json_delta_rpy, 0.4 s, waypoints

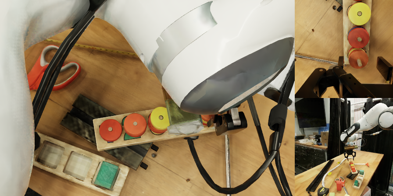R 642 -109 75, -14 -1 -99, 65 75 -10, 53. Camera 461 -134 677, 20 17 -96, 64 -76 0

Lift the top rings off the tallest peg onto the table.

{"arm": {"position": {"x": 2.2, "y": -2.8, "z": -23.3}, "rotation": {"roll": 0.8, "pitch": -1.2, "yaw": 1.5}}}
